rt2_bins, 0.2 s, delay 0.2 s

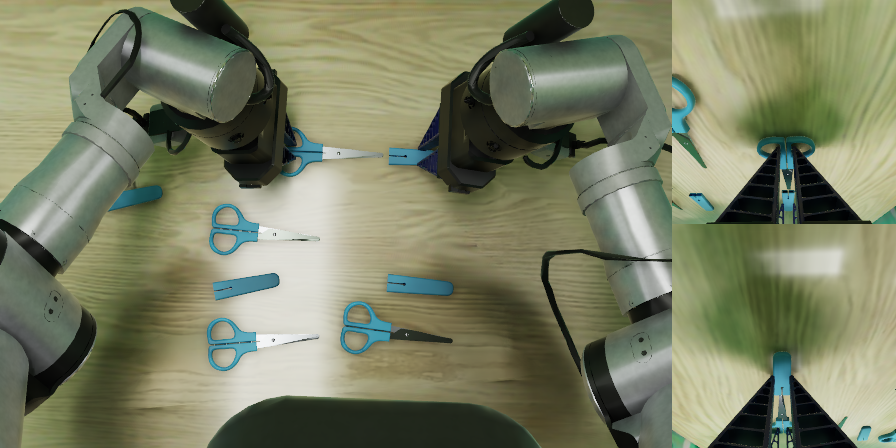R 438 -99 15, 1 29 -96, -100 3 0, 16. L 441 54 13, 0 -26 -97, 100 -3 0, 14. Camera 137 -8 1136, 19 1 -98, 3 -100 0

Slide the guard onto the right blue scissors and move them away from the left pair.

0 129 133 128 128 128 130 255 128 128 128 128 128 127 255
